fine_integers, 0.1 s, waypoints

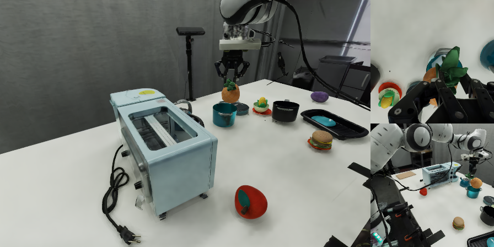R 775 -25 215, 0 1 -100, 66 75 1, 30. Camera 272 546 458, 71 -49 -50, -57 -82 -2
77501,-2495,21484,-10981,-29346,-158,2998

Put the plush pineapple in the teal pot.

79385,-847,18066,-9063,-30287,-90,16
